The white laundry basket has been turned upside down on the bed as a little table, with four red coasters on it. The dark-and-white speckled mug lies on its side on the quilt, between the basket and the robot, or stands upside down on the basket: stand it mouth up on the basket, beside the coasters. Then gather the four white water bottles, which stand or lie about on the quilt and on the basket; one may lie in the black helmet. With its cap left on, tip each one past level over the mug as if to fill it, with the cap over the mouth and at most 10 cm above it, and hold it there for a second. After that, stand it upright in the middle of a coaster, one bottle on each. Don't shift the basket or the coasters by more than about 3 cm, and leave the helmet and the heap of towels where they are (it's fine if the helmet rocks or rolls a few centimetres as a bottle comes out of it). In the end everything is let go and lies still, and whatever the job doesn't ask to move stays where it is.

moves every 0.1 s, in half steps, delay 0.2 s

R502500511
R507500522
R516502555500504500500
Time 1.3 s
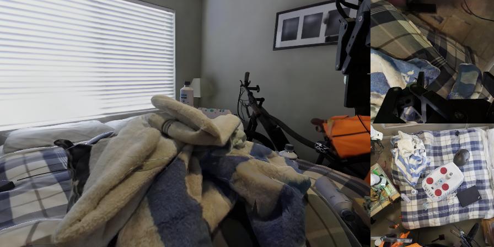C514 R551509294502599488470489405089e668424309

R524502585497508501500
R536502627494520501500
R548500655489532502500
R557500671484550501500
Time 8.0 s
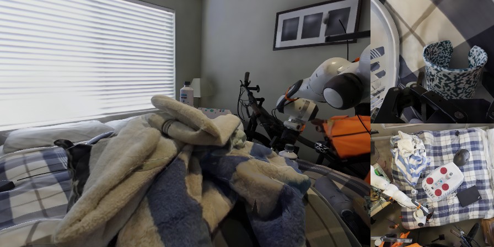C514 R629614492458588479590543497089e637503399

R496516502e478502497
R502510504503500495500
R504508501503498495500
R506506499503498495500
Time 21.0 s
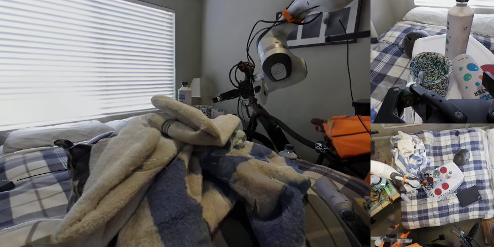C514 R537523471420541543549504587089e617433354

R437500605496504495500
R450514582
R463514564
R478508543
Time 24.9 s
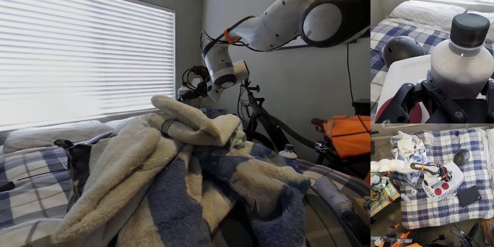C514 R501532501424547545551501586065e594468373

R501492496500500500460
R499474487
R496458481
R493426461485504514490
R492398441472510529490
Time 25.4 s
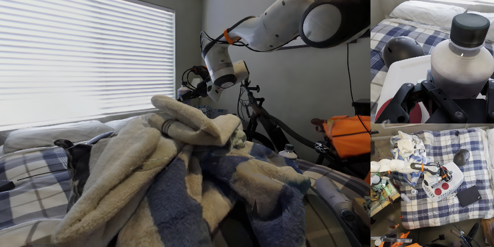C514 R501532501424547545551501586065e594467372

R498396423445516552490
R503406405424518571490
R510426390409518583490
R519438382402518585490
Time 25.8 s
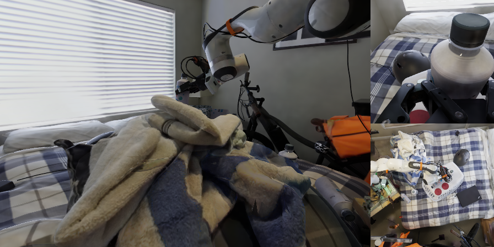C514 R498520497419539543555527579065e596461370

R523446372397516585490
R523448362396516584490
R523454355397514582490
R527458353396514579490
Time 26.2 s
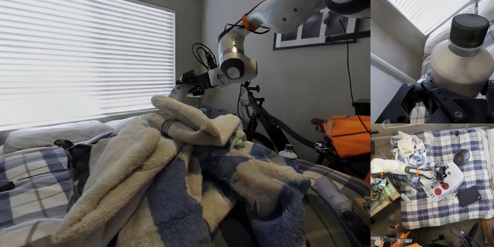C514 R498514486410522537539580545065e603451368

R530470358398512577490
R534476363400512577490
R538482375416510566490
R537486387431510554490
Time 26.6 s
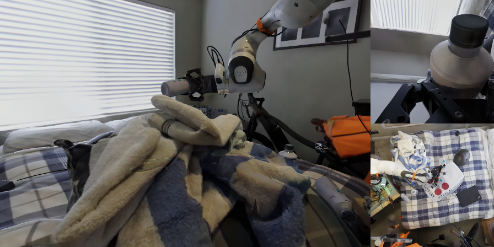C514 R499512471407505537503600494065e609444364

R533482406456506535490
R528478425476504520490
R525474442490502510490
R521474456497502508490e530470474
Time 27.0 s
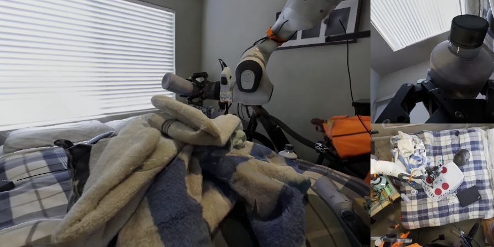C514 R501513462409497541482592466065e613440361

R519476462e528474478
R517478465
R516482467
R514482466
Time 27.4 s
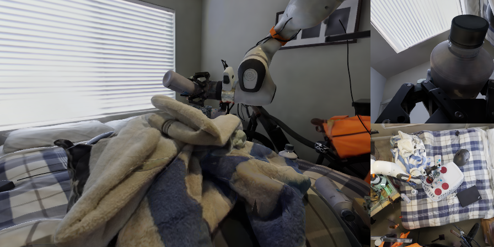C514 R502512460409496541480591463065e614438360

R513486468
R512494472
R511504481
R507510490
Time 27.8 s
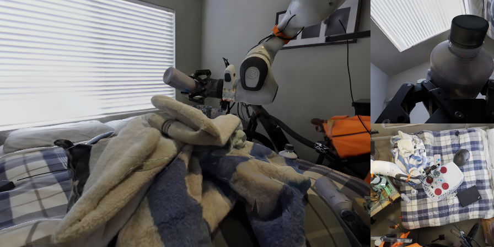C514 R503509457409494541478591464065e616436359

R503512499
R499508504
R495504507
R494502505
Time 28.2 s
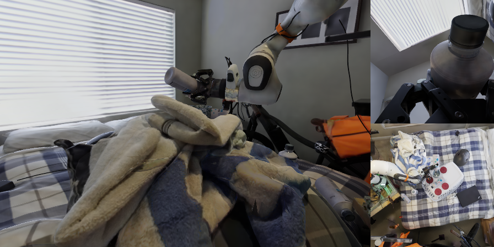C514 R505510455409495542478591465065e617435357

R494502505
R494502505
R494502505
R494502505
R494502505
R494502505
R495504507
R497504505
R498504503
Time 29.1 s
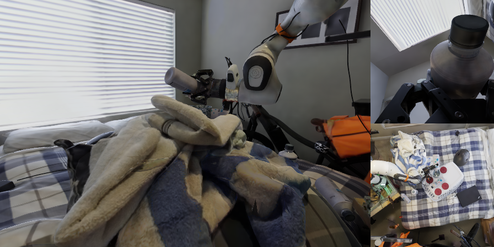C514 R504510456409494542478591465065e617435357

hold
hold
hold
hold
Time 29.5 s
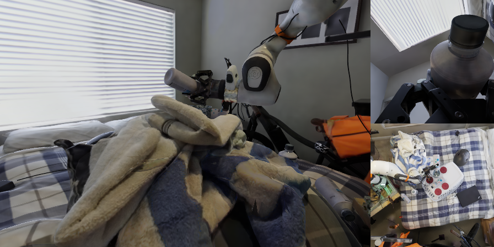C514 R504510456409494542478591465065e616436358

R499498502505498496490
R497498505510498492490
R492498512529494479490
R489502516546492466490
R478506536567488449490
R467508550585484437490
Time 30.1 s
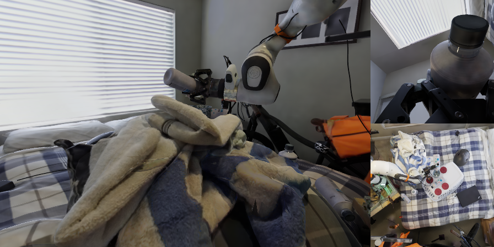C514 R503509457408495540484595475065e616436358

R456510564597482431490
R449512574605480426490
R449522577607478426490
R449530577608478424490
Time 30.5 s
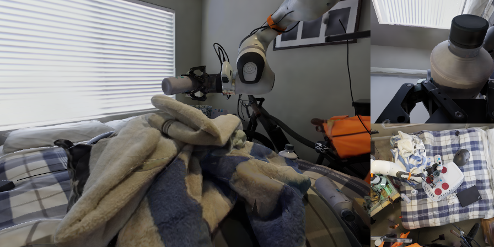C514 R499509464406508533515597519065e612439360

R457542570610476423490
R462552561609474420490
R471562548607470419490
R481566538604468416490
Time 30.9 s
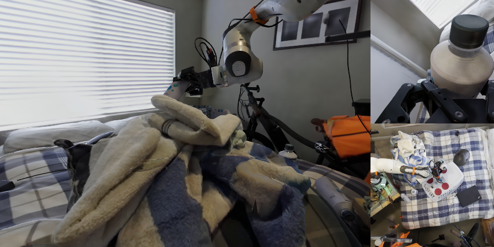C514 R494513472408527530540561568065e605445363

R489570529584474432490
R496570524564480447490
R501560520539488469490
R507548522523496482490
